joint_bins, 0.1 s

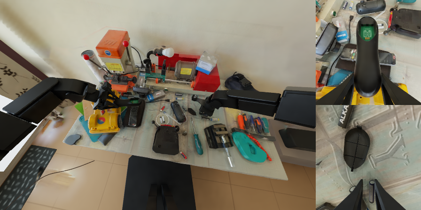R joints -53 47 96 -84 -59 10 49, 489 -257 22, 4 9 -100, 85 -53 -1, 18. L joints 25 -51 -35 87 46 -65 -35, 472 226 159, 7 -69 -72, -99 -11 0, 41. Torso joints 20. Base. Camera 216 25 594, 49 -1 -87, 0 -100 1

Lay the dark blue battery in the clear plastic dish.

129 128 128 129 128 128 128 48 128 128 128 128 128 128 128 79 128 128 128 128
